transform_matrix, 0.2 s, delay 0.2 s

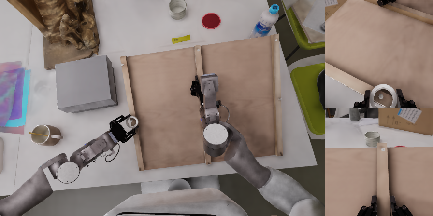R 439 -136 156, 92 0 -40, 0 -100 -1, 20. L 311 137 130, 55 -70 -45, -83 -47 -30, 44. Camera 157 -32 851, 26 7 -96, -10 -99 -9
right matrix: 0.400 -0.002 0.916 0.439 -0.007 -1.000 0.001 -0.136 0.916 -0.007 -0.400 0.156; gripper: 0.020
left matrix: 0.002 -0.832 0.554 0.311 -0.544 -0.466 -0.698 0.137 0.839 -0.300 -0.454 0.130; gripper: 0.044

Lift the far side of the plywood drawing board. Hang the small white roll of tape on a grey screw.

right gripper: 0.000
left matrix: 0.006 -0.833 0.553 0.312 -0.544 -0.467 -0.697 0.138 0.839 -0.297 -0.456 0.122; gripper: 0.057
